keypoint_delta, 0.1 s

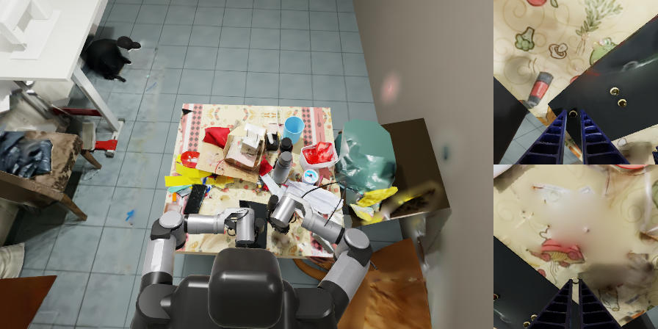R 140 1249 244, 0 100 0, 68 0 -73, 9. L 10 1244 188, 0 100 -1, 57 1 82, 18. Camera 1274, 1 91 42, 100 -1 0

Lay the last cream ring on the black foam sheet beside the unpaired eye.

R486493492502499497495500505 L476494525505500504498500499
